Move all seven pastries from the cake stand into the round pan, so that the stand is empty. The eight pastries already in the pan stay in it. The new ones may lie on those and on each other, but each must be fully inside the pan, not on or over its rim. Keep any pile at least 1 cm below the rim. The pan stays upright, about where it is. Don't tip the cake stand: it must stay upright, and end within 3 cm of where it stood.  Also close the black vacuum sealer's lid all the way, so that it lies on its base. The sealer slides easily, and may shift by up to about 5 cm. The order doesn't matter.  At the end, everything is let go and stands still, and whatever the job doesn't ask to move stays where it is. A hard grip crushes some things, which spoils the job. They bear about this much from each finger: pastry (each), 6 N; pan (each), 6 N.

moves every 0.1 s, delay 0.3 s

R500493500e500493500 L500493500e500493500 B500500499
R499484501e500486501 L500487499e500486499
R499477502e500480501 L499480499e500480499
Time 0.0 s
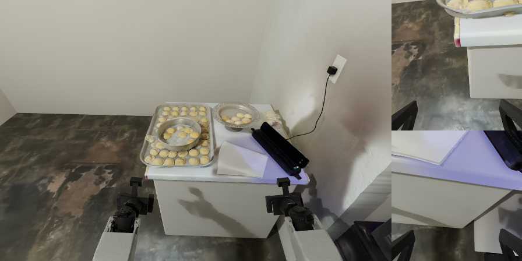C540 R591686365508562578599484503089e583654214 L443684363492560580599513501089e454655211 E500540

R499475501e499477501 L500477499e500477500
R499474501e499477501 L500477500e500477500
R499474501e500477501 L500476500e499477500
R499474502e500477501 L500477500e500477500
R499474502e500477501 L500477499e500477499
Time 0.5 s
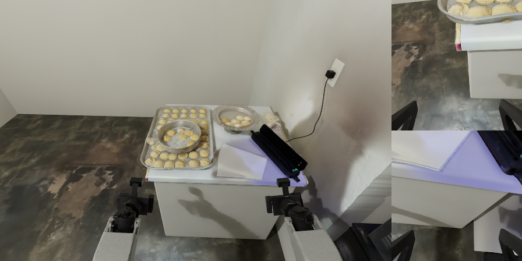C540 R585690365509562578599484501089e576659215 L438688365493560580599513499089e446659213 E500540

R499474501e500476501 L500476499e500476500
R500474501e500476500 L500476500e500476500
R499474501e499477501 L500476500e500476500
R499475501e499477501 L500477500e500477500
R499476501e500478501 L500478500e500478500
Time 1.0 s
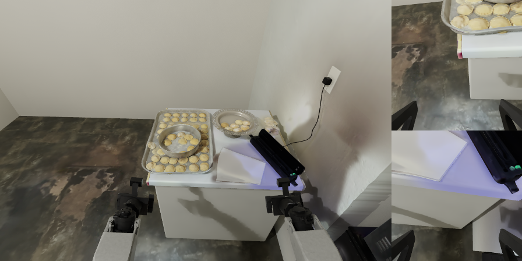C539 R588684368508562578599484503089e581653218 L441682366492560579599513501089e452653214 E500540

R499483501e500485501 L500485500e500485500
R500489501e500492501 L500492499e500492500
R500494501e499497501 L500497499e500496499
R499496501e500498501 L500498500e500498500
R499496502e500498501 L500498500e500498500
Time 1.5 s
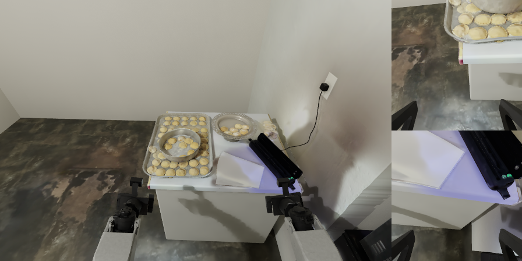C540 R588686364508562578599484502089e580655213 L440683363492560580599513500089e450655211 E500540

R500496501 L500498500
R500497501
R499497501
R500497501
R500498500
R500498500
hold
R500498500
R500498500
R500498500
R500498500
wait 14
B504502500
B509504500
B513506499
B517507499
B518508500
B518508500
B518508500
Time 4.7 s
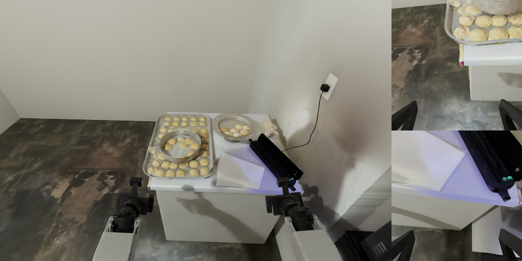C540 R587686365508562578599484502089e579655214 L440683364492560580599513500089e450655212 E500540

B518509500
R500498500 B518509500
B519509500
B519508500
B519508500
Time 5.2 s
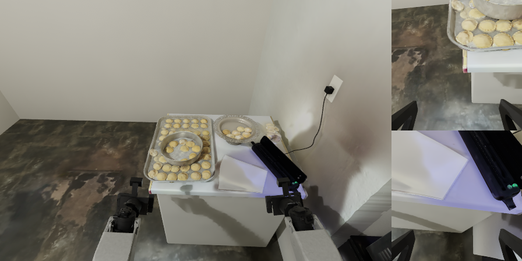C539 R590684366509562578599484501089e580653215 L442682366493560580599513499089e450653214 E500540

B519508500
B518508500
B518508500
B518508500
B518508500
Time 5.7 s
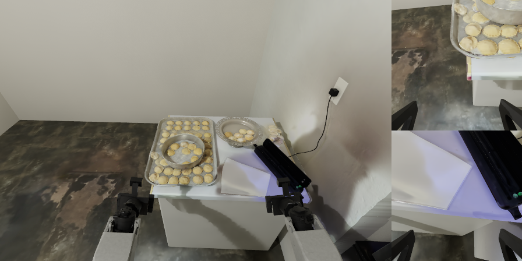C540 R588687363509562578599484502089e579656212 L440685362493560580599513500089e449656210 E500540

B518509500
B518509500
B518509500
B519508500
B519508500
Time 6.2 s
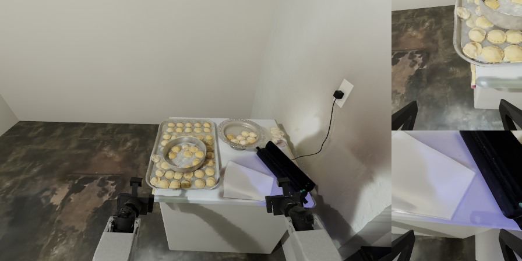C539 R588685365508562578599484502089e580653215 L440682364492560580599513500089e450654212 E500540

B519508500
B518508500
B518508500
B518508500
B518508500
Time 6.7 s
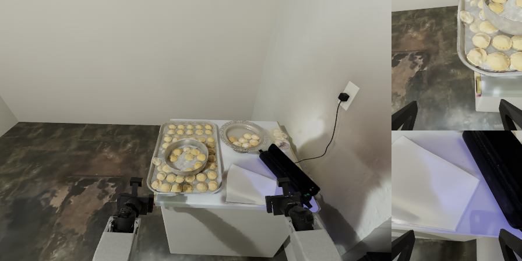C540 R587690364508562578599484502089e580659213 L440687363492560580599513500089e450659211 E500540

B518509500
B518509500
B519509500
B519508500
B519508500
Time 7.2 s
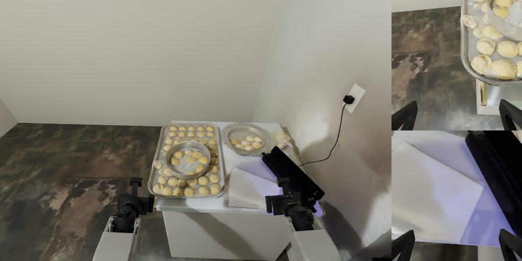C538 R583683368509562578599484502089e574652217 L436681368493560580599513499089e445652215 E500540

L500498500 B518508500
B518508500
B518508500
B518508500
B518509500
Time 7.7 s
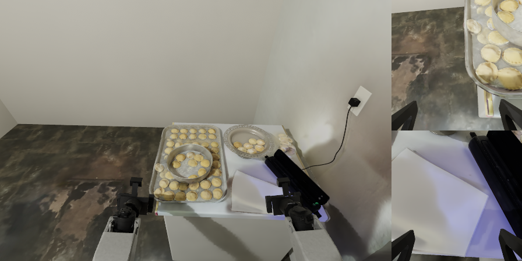C540 R586687369507562578599484504089e580656218 L438684366491560579599513502089e451656214 E500540

B518509500
R500498500 B518509500
B519508500
R500498500 B519508500
B519508500
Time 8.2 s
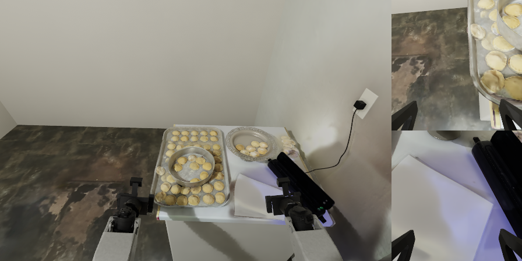C539 R592684369509562578599484502089e583653218 L444682368493560580599513500089e453653216 E500540

R500498500 B519508500
B518508500
B518508500
B518508500
B518509500
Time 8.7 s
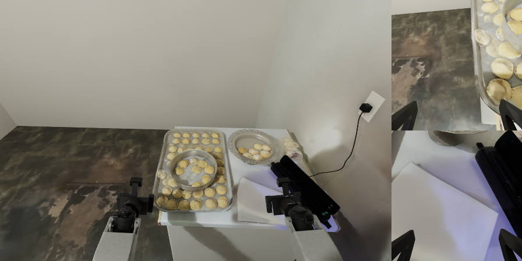C540 R587687365509562578599484501089e578656214 L440685365493560580599513499089e448656213 E500540

B518509500
R500498500 B518509500
B518508500
B519508500
B519508500
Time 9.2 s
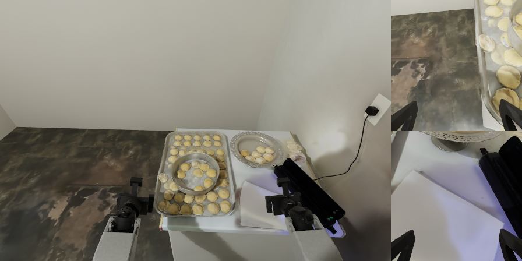C539 R585687370509562578599484502089e576656220 L437685370493560580599513500089e446656218 E500540

B519508500
B519508500
B518508500
B518508500
B518509500
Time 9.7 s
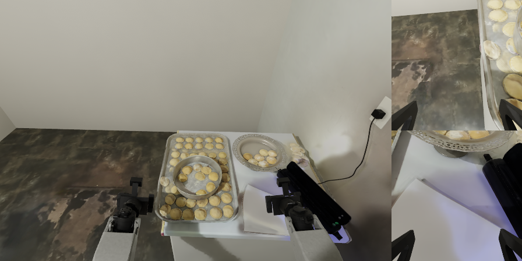C539 R587684367509562578599484502089e578653216 L440682367493560580599513500089e449653214 E500540

B518509500
B518509500
B518508500
B518508500
B518508500
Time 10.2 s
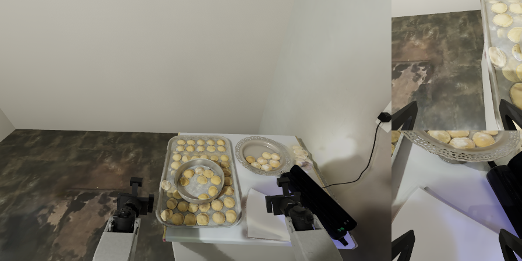C540 R590686367509562578599484501089e582655217 L443683368493560580599513499089e452655215 E500540

B519508500
B519508500
B519508500
B518508500
B518509500
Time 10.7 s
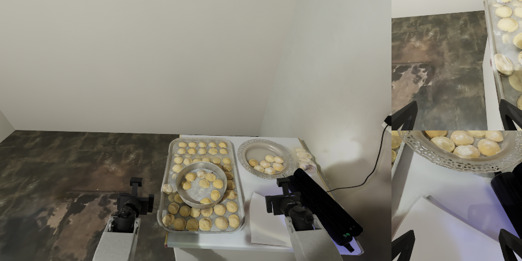C539 R590683366508562578599484502089e582652216 L442681366492560580599513500089e452652214 E500540

B514507500
B509505500
B505503500
hold
hold
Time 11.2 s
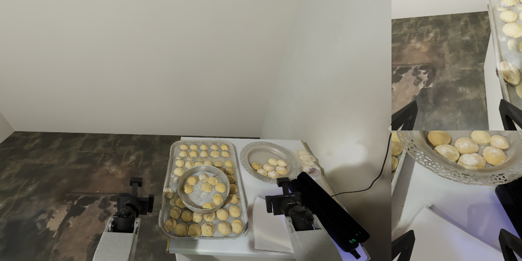C539 R586687367508562578599484503089e579656216 L438685365492560580599513500089e449656213 E500540

hold
R505495501499497500470 L499498499
R510491501498493500470 L497498497
R520485501496487499482 L494498494
R530479501494483498500 L491498491
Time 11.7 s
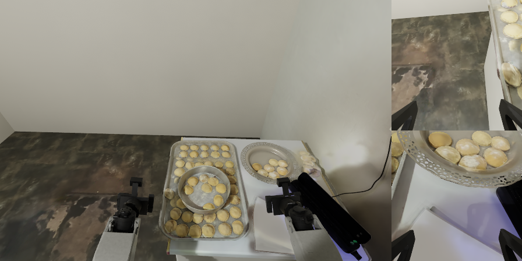C539 R586687366507562578599484503083e580656216 L438685365492560580599513500089e449656212 E500540

R536476502491475497500e592469517 L487499488
R541474503489469496500e607455524 L485498486
R544475502486462494500e619438534 L482498483
R552476500482456492500e626422544 L482498482
R561475499479450488500e627407554 L480499480
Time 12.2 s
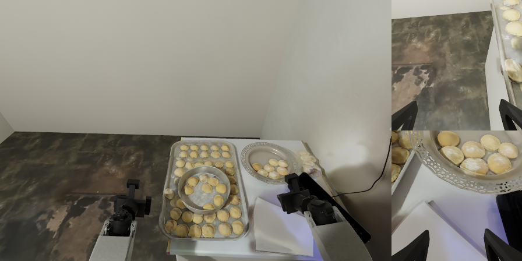C539 R592682366491568573596486526058e599651219 L436684362492560580599513501089e447656209 E500540

R570474498476445484500e622397564 L480499479
R577474497476444481500e610395567 L479498478
R580476494477450481500e594403561 L487498486
R587476492477450479500e580406560 L487498486
R588477491480457480500e565417552 L492498491
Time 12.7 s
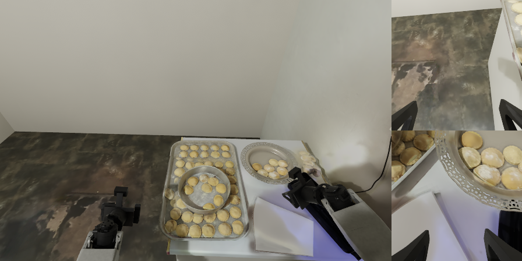C539 R595679368470575559580486558058e623639228 L427684353492560579599513501089e443655202 E500540

R590479492482457480500e551425551 L488497487
R580480493485465482500e537440541 L490498490
R577483494487464483500e525449540 L485498485
R561485496490472486500e515462532 L491498491
R558486500492471487500e508469532 L488497487
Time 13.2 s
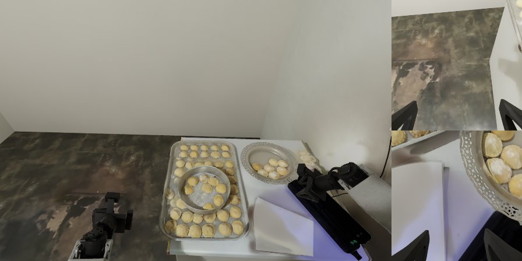C539 R605677368461586534548487587058e640622242 L422683348492560580599513500089e440654196 E500540

R553488503494469487500e501475532 L484497484
R547489506496471489500e498480529 L480498480
R540491506498475491500 L481499480
R532492507499482493500 L485498482
R526494505500485494500 L486497484
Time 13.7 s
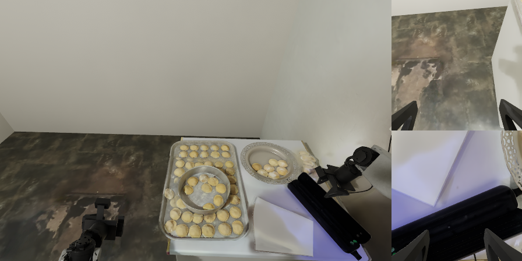C539 R630675366472596503496496600058e645608256 L415683341492560580599513501089e437652190 E500540

R520497502499488495500 L488498487
R516498501499491497500 L489498489
R511498501500494498500 L493498492
R507497502500497499500e503491503 L495497495
R503497501e503491502 L498497498
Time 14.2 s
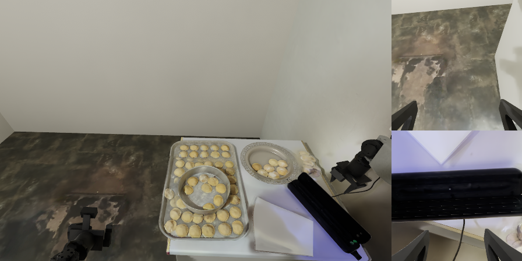C539 R645673368484599495466500594058e644603263 L408683333491560579599513501089e433650183 E500540

R503496502 L499497499
R504495502 L500498499e494496498
R504496501 L499498499
R503497500 L498498499
R502497500 L500498500
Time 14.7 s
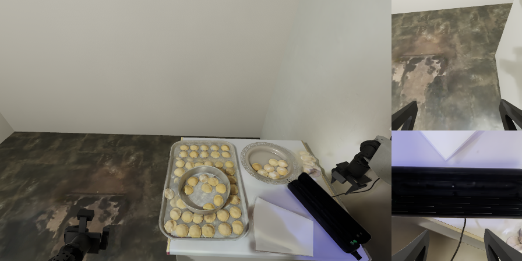C539 R646674368486599493462501592058e644602265 L407683332492560579599513501089e432649182 E500540

R502497500
R501497500
R500498500
hold
hold
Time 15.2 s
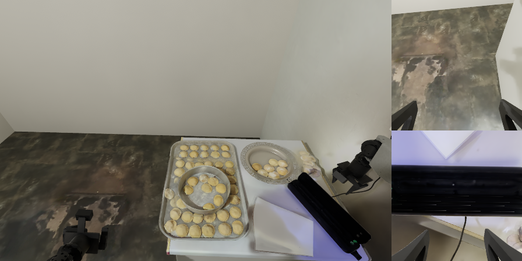C539 R647673368486599493462501593058e644602265 L406682331491560579599513501089e431649181 E500540

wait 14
R504505501
R508512503
R514522504
R513530507
R509528506500501500500
R508528506
R511528508
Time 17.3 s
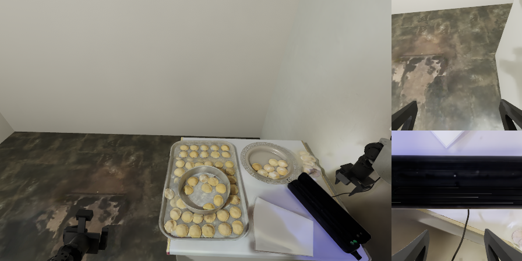C539 R653679369486599494463500593058e642603268 L406682331492560579599513501089e431649181 E500540

R515531507
R505519506
R498520506
R499527507
R503522502
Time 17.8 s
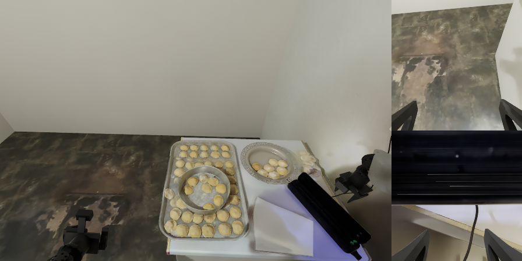C539 R660695371487599494464501593058e631605278 L406682331492560579599513501089e431649181 E500540

R494521504e471507526
R492526506e481517516
R492519497 L498504500
R485509498 L499504500
R490502492e535514465 L501500500
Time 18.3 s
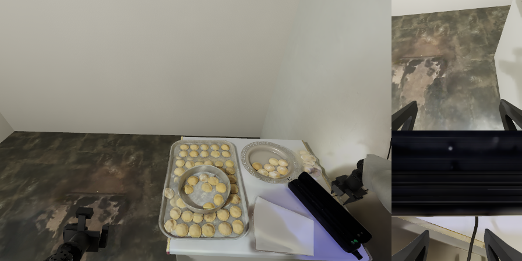C539 R661701373486599495463499593058e619605288 L407679332492559580599513500089e431648181 E500540

R501497487e531505472 L500497500
R503494488 L501497500
R495491496
R492494495
R491496494
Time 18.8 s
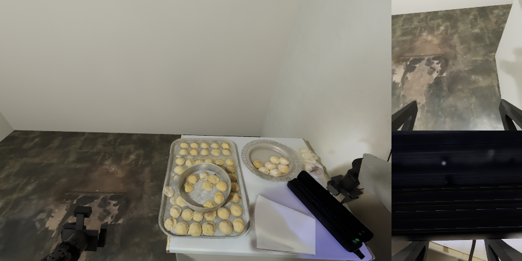C540 R659700368486599494464500593058e631606277 L411676329492560580599513500089e434647179 E500540

R491496494
R489496494
R490495494
R489496494
R489497494
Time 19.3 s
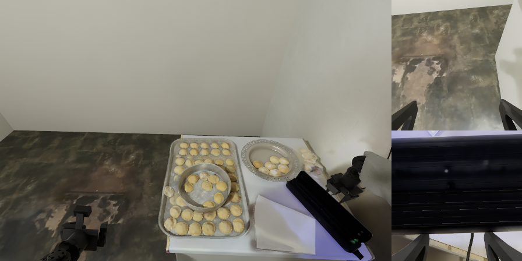C540 R655694367486599495464500593058e638606270 L411676329492560580599513500089e434647179 E500540

R490499495
R492500495
R493501495
R492502495
R491502496
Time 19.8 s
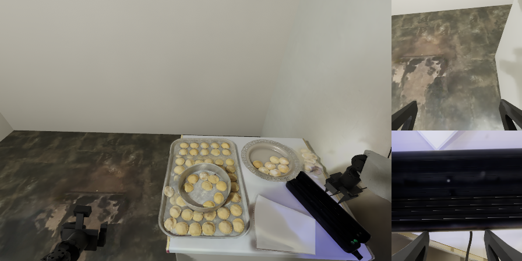C540 R652691365487599495464500593058e642606265 L411675329492560580599513500089e434647179 E500540

R493503496
R495503497
R497504498
R498504498
R498504498
